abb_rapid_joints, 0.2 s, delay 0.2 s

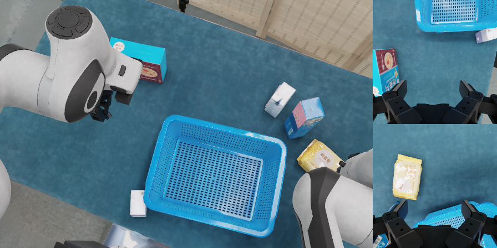R joints -3 -16 0 -148 0 135 55, 431 -270 223, 4 0 -100, -98 22 -4, 85. L joints 1 -19 3 -143 1 125 44, 432 282 275, 2 -1 -100, -100 -8 -2, 85. Camera 194 2 1090, 28 11 -95, 37 -93 0
T_ROB_R: MoveAbsJ [-2.6,-15.6,0.1,-147.8,0.2,134.6,54.8], vmax, fine, tool0;
T_ROB_R: g_MoveTo 84.9;
T_ROB_L: MoveAbsJ [1.1,-19.4,3.4,-142.7,0.9,124.6,43.9], vmax, fine, tool0;
T_ROB_L: g_MoveTo 84.9;

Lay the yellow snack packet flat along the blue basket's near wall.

T_ROB_R: MoveAbsJ [-3.8,15.8,-1.0,-129.0,0.4,144.5,62.9], vmax, fine, tool0;
T_ROB_L: MoveAbsJ [2.8,14.1,4.9,-114.3,-1.6,128.1,45.7], vmax, fine, tool0;
